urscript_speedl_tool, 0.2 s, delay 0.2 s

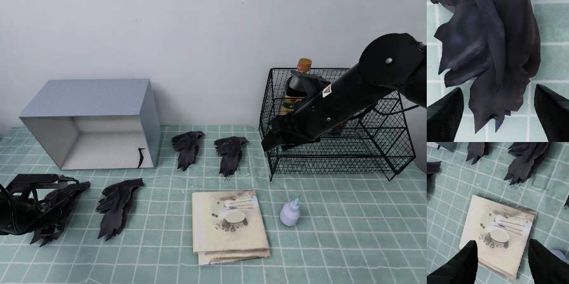R 128 328 310, -43 88 19, 86 35 36, 43. L -389 525 226, -3 98 21, 100 3 2, 63. Camera 561, 1 72 69, 100 -1 0

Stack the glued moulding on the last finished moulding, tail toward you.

speedl(in_tool([0.000, 0.000, 0.000, 0.00, 0.00, 0.00]), a=5) # right
rq_move(91) # right
speedl(in_tool([-0.004, 0.001, -0.007, 0.00, 0.00, 0.00]), a=5) # left
rq_move(92) # left
